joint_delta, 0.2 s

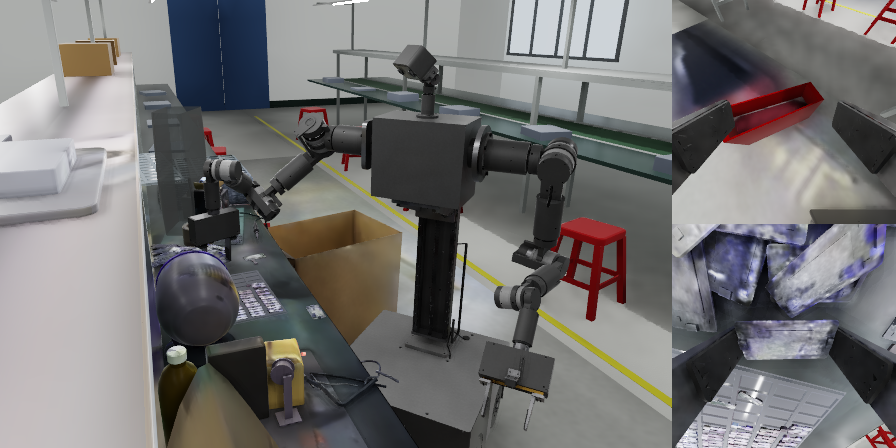R joints 135 -57 70 86 44 -119 -54, 431 -552 34, 0 0 -100, -95 32 0, 72. L joints -78 -90 106 -102 21 44 -22, 569 400 -100, 75 1 -66, 0 -100 -1, 86. Torso joints 502. Base. Head -43 49. Camera 1619 538 730, -82 -45 -34, -48 88 0

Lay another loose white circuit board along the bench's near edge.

R505501500501501497500491 B500500500
